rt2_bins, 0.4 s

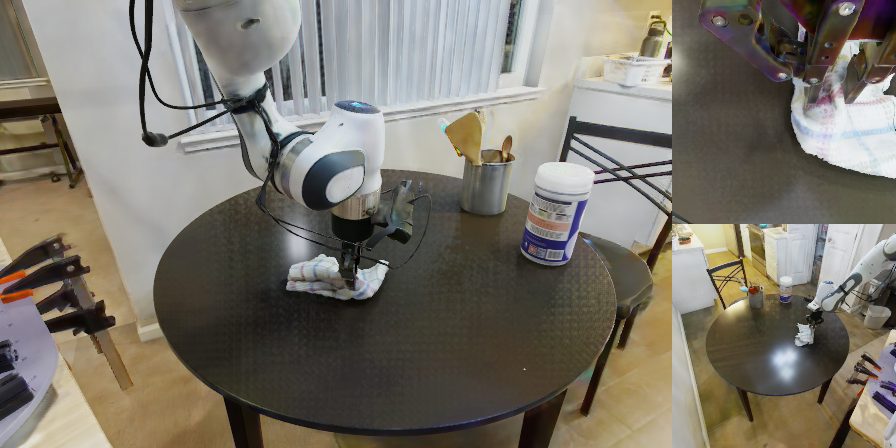R 593 -174 57, 10 14 -99, 84 52 16, 21. Camera 127 -597 506, 63 62 -47, 69 -72 -3

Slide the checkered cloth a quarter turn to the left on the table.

0 173 170 119 128 129 153 255
